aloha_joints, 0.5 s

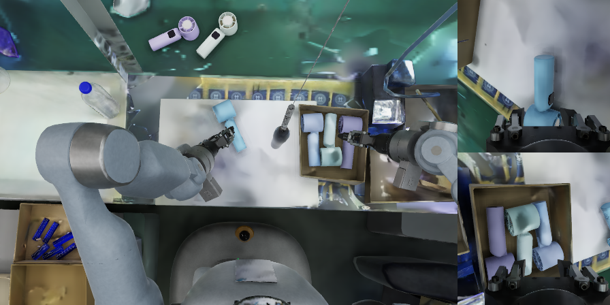R joints 61 10 -105 114 -31 40 -31, 417 -254 147, 25 40 -88, 9 90 43, 45. L joints 115 82 -45 -125 -31 27 -16, 436 69 81, 51 -29 -81, -35 79 -50, 52. Camera 208 42 1285, 14 1 -99, 3 -100 -1
[2.011, 1.425, -0.786, -2.178, -0.535, 0.474, -0.285, 0.50, 1.064, 0.177, -1.834, 1.986, -0.548, 0.695, -0.535, 0.43]

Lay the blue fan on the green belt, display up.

[2.177, 1.406, -0.838, -2.022, -0.477, 0.495, -0.236, 0.51, 1.064, 0.177, -1.834, 1.986, -0.548, 0.695, -0.535, 0.44]
